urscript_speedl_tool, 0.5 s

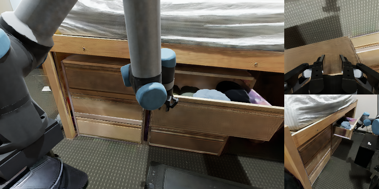R 122 387 568, 14 94 32, -92 0 39, 31. Camera -128, 2 49 87, 100 -4 0

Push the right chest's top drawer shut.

speedl(in_tool([-0.050, 0.012, 0.021, 0.00, -0.06, 0.00]), a=5)
rq_move(163)
